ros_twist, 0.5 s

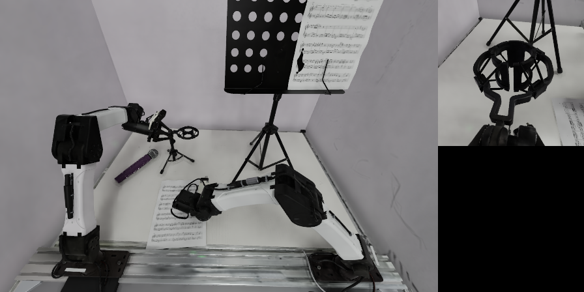R 224 64 14, 62 5 -79, -7 100 1, 8. L 471 235 182, 10 -92 -37, -99 -11 2, 36. Camera -169 14 676, 76 -1 -66, 1 -100 2

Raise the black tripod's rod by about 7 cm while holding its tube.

right_twist: {linear: {x: 0.000, y: 0.000, z: 0.000}, angular: {x: 0.00, y: 0.00, z: 0.00}}
right_gripper: {position: 0.000}
left_twist: {linear: {x: 0.001, y: 0.000, z: 0.000}, angular: {x: 0.00, y: 0.00, z: 0.00}}
left_gripper: {position: 0.000}
